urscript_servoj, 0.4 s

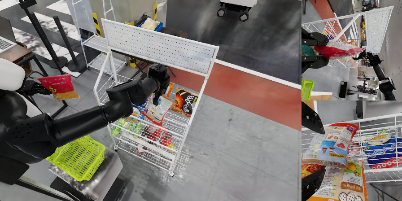R joints -97 -37 124 -47 -27 8 62, 614 -395 157, 11 -1 -99, 99 -3 11, 96. L joints 44 26 31 -136 30 11 -59, 303 191 272, 53 -83 -18, -84 -53 -3, 16. Camera -28 -662 1043, 54 29 -79, 47 -88 0
servoj([-1.6970, -0.6397, 2.1592, -0.8170, -0.4748, 0.1339, 1.0749]) # right
rq_move(4) # right
servoj([0.7644, 0.4567, 0.5340, -2.3785, 0.5252, 0.1856, -1.0251]) # left
rq_move(214) # left

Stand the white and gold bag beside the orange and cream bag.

servoj([-1.7610, -0.7315, 2.1844, -1.0237, -0.4647, 0.2302, 1.0587]) # right
rq_move(5) # right
rq_move(255) # left
